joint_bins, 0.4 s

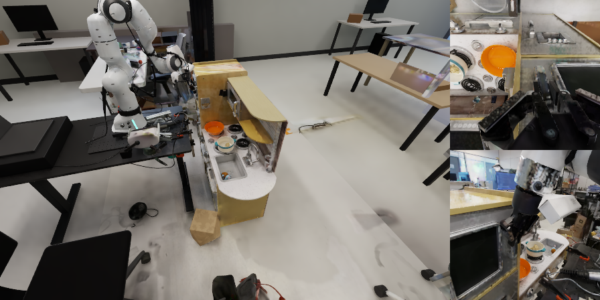R joints -12 -1 33 -154 -37 170 54, 436 194 323, 31 2 -95, -6 100 0, 22. Camera 339 -1246 999, 17 72 -67, 97 -23 0

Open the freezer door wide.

134 113 137 117 138 119 159 0
